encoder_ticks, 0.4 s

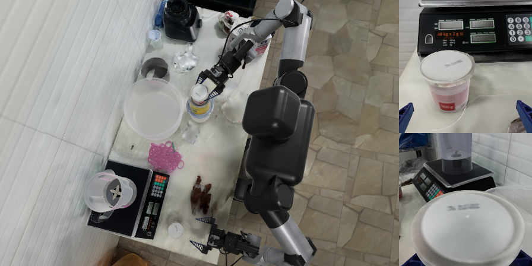R joints 78 -114 -44 -125 -45 -39 -67, 340 -173 284, 49 85 -21, 87 -50 0, 68. L joints 49 45 -6 -98 34 -41 82, 207 431 87, 98 -1 -20, -1 -100 2, 103. Camera 215 270 1460, 7 -22 -97, -97 -26 -1
2935,749,1551,628,1540,1609,1285,68,2607,2563,1974,930,2431,1581,2985,103

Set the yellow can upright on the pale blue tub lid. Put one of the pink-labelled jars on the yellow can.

2935,749,1551,628,1540,1609,1285,27,2568,2571,1965,990,2425,1568,2965,103
